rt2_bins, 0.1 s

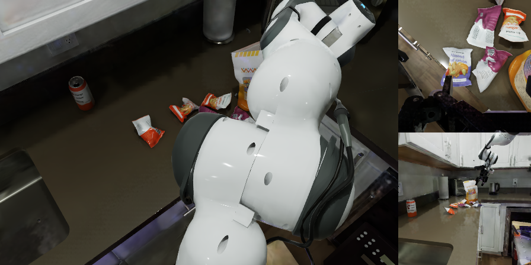R 453 -435 203, 28 36 -89, 81 -59 2, 88. Camera 1 7 911, 50 -25 -83, -46 -89 0

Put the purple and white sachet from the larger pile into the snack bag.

0 125 129 118 130 127 127 0
